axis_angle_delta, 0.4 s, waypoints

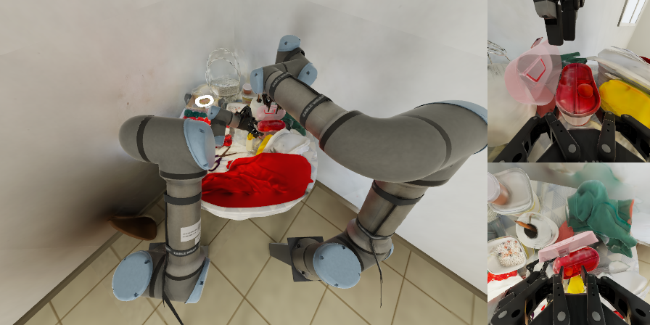R 690 -198 174, 0 -1 -100, -37 -93 1, 40. L 662 -150 52, 7 -86 -51, -100 -9 1, 75. Camera 78 -5 762, 46 -4 -89, -3 -100 3

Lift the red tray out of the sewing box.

right position: -3.5 -0.1 -2.2; rotation: 0.01 0.00 -1.00 36.9; gripper: 4.0
left gripper: 3.6
